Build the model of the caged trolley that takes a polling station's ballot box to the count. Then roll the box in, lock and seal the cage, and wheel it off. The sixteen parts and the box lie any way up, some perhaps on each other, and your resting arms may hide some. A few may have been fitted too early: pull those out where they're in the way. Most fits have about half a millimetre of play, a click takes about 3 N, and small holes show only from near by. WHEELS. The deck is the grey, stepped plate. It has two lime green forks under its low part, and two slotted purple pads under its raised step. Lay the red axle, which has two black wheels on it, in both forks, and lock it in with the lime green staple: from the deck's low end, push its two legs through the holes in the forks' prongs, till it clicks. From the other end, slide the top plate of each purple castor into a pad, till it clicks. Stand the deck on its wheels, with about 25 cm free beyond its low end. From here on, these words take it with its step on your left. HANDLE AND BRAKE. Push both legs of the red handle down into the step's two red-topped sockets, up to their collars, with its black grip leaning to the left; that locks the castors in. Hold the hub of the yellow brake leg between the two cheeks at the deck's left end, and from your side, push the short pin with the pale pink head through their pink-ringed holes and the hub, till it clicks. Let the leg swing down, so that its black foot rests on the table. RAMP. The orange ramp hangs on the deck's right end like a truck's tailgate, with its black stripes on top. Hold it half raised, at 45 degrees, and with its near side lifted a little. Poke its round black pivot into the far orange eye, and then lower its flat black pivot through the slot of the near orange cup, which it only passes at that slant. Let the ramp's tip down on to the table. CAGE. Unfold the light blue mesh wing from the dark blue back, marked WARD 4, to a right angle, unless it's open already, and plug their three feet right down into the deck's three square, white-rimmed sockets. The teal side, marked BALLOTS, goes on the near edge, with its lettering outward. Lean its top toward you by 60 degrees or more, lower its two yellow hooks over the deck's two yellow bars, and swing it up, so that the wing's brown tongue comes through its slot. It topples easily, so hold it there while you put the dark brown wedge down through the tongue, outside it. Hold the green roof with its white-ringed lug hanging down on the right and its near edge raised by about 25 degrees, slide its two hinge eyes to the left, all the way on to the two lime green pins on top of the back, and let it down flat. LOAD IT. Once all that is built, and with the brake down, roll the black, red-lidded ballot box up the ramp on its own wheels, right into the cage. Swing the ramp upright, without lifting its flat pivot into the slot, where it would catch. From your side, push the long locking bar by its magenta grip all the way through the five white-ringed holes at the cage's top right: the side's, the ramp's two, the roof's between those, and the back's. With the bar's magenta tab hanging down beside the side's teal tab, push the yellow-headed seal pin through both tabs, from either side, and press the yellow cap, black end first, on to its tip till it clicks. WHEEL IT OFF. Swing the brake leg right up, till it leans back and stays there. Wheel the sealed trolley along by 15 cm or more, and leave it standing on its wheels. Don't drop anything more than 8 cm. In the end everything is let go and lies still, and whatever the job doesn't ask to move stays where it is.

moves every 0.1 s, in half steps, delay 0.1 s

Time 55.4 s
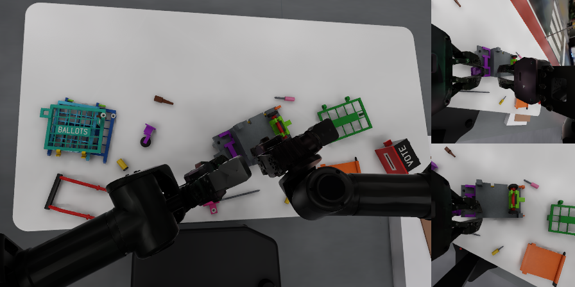C576 R564701275504600504548502412016e632613244 L546698269556577531547502412021e444625206

L507508504499506504490
L505506503
L505502507
L509504506
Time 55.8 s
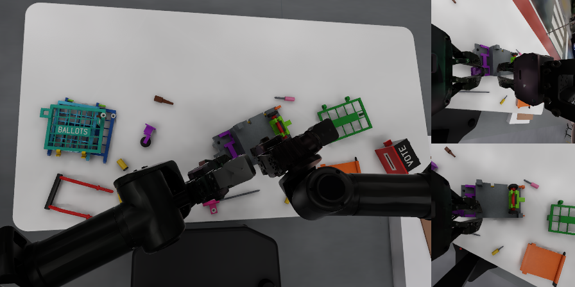C576 R564701275504600504548502412016e632613244 L548700269556578529545502411021e446625209

L510504508
L507504506
L509506506
R497500495 L513506507
